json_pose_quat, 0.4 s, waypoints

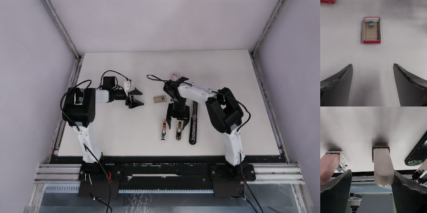R 223 -60 52, -25 4 -97, -12 -99 -1, 55. L 392 135 50, 15 -95 -26, -99 -16 0, 60. Camera -167 -6 957, 49 3 -87, 0 -100 -3
{"right": {"position": [0.223, -0.060, 0.052], "rotation": [0.013, -0.990, 0.058, 0.126], "gripper": 0.055}, "left": {"position": [0.392, 0.135, 0.050], "rotation": [0.395, 0.603, -0.515, 0.464], "gripper": 0.060}}

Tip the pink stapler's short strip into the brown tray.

{"right": {"position": [0.222, 0.005, 0.069], "rotation": [0.009, -0.993, 0.062, 0.103]}, "left": {"position": [0.393, 0.135, 0.050], "gripper": 0.059}}
